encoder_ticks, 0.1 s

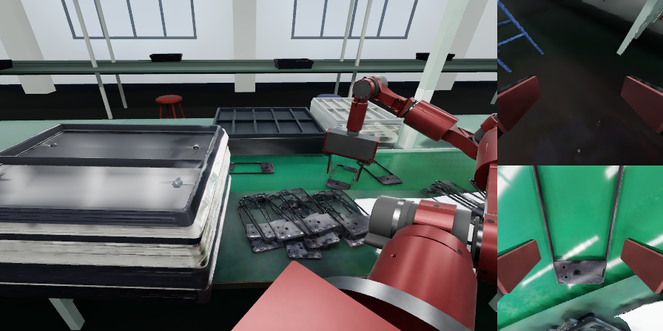R joints 75 7 -58 -78 94 108 71, 293 -787 18, 0 1 -100, -98 -18 0, 92. L joints -80 -90 105 -102 16 45 -19, 575 406 -357, 75 -2 -66, -2 -100 1, 91. Torso joints 270. Base. Head -48 30. Camera 67 -39 456, 58 -64 -50, -74 -67 0
2902,2129,1386,1157,3116,3274,2861,92,1134,1026,3240,891,2235,2561,1828,91,270,0,0,2048,1502,2389

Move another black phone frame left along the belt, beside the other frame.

2900,2122,1381,1153,3112,3263,2861,92,1134,1026,3240,891,2235,2561,1828,91,270,0,0,2048,1502,2389
